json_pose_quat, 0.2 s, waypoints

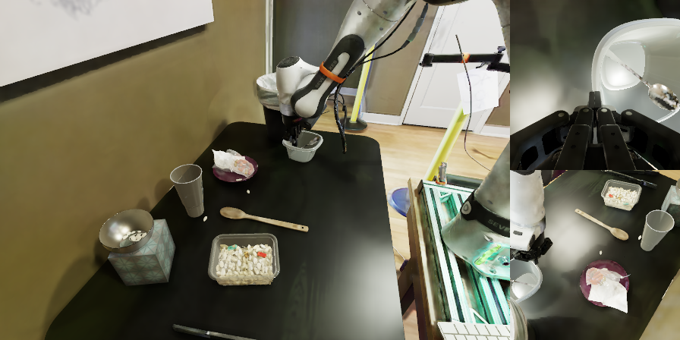R 544 -303 114, -6 -24 -97, -23 -94 25, 2. Camera 350 561 641, 32 -73 -60, -93 -38 -4
{"arm": {"position": [0.544, -0.303, 0.114], "rotation": [0.124, 0.985, -0.118, -0.016], "gripper": 0.002}}

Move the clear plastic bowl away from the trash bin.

{"arm": {"position": [0.548, -0.311, 0.110], "rotation": [0.124, 0.988, -0.092, -0.012], "gripper": 0.043}}
